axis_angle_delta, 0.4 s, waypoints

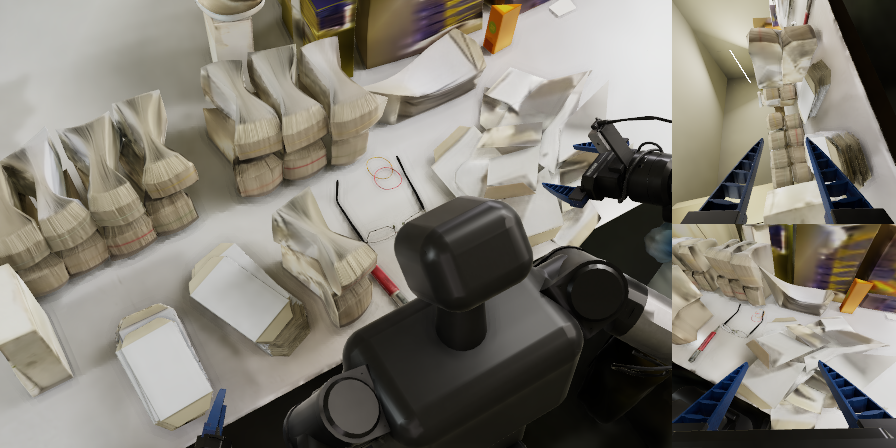R 236 -409 180, 74 32 -59, 37 -93 -4, 101. L 162 327 149, 78 -60 -14, -7 14 -99, 58. Camera -317 385 1667, 39 -23 -89, -50 -87 0

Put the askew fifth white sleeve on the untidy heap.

left position: 5.2 -5.7 -8.1; rotation: 0.68 0.58 0.45 11.0; gripper: 5.9
